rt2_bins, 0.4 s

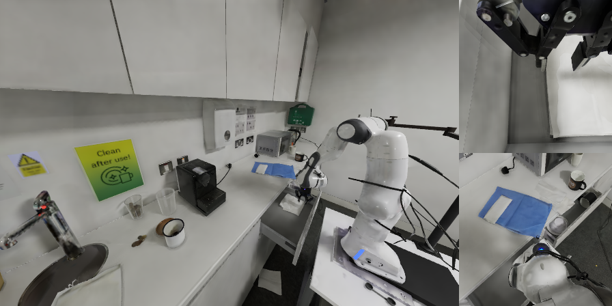R 314 -230 -133, 0 -1 -100, 100 -4 0, 39. Camera 220 784 605, 61 -71 -35, -76 -65 0

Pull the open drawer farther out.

0 134 120 203 128 129 114 140
